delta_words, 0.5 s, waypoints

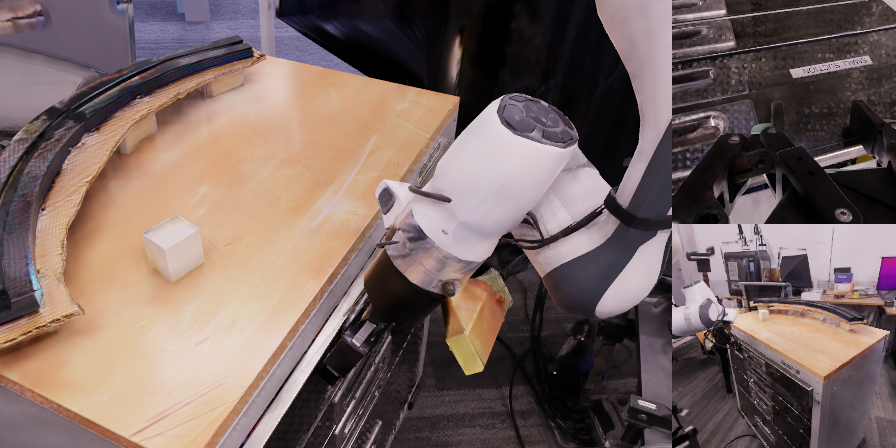R 5 557 453, -47 88 1, -44 -22 -87, 48. Camera 475, 0 63 78, 100 0 0

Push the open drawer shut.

R left 33 up 3 away 10 tipnear 1 ccw 1 tipleft 2 close 1
